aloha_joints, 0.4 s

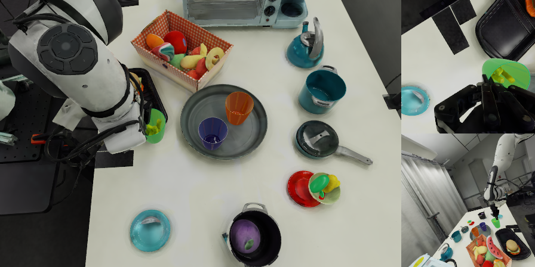R joints -17 9 -5 -142 22 150 -11, 441 -166 120, 6 15 -99, 50 85 16, 4. Camera 559 -465 692, 4 45 -89, 100 -9 0
[-0.302, 0.158, -0.090, -2.483, 0.380, 2.626, -0.193, 0.04]

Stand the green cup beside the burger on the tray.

[-0.232, 0.014, -0.030, -2.690, 0.410, 2.728, -0.074, 0.01]
